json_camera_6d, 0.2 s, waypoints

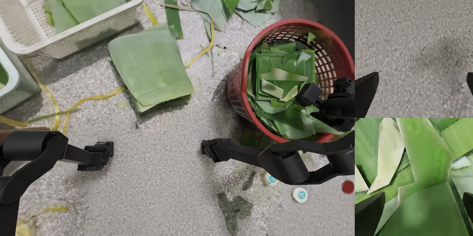R 451 -36 512, -4 -8 100, 83 56 7, 77. L -285 476 338, -9 78 62, -99 -3 -11, 86. Camera 673, 12 -2 -99
{"right": {"position": [0.451, -0.036, 0.512], "rotation": [0.561, -0.827, -0.046, 0.827, 0.557, 0.074], "gripper": 0.077}, "left": {"position": [-0.285, 0.476, 0.338], "rotation": [0.072, 0.627, -0.775, -0.993, -0.025, -0.113], "gripper": 0.086}}

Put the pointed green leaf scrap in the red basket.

{"right": {"position": [0.457, -0.014, 0.498], "rotation": [0.614, -0.784, -0.088, 0.789, 0.612, 0.049], "gripper": 0.077}, "left": {"position": [-0.285, 0.475, 0.337], "rotation": [0.073, 0.627, -0.776, -0.993, -0.025, -0.113], "gripper": 0.086}}
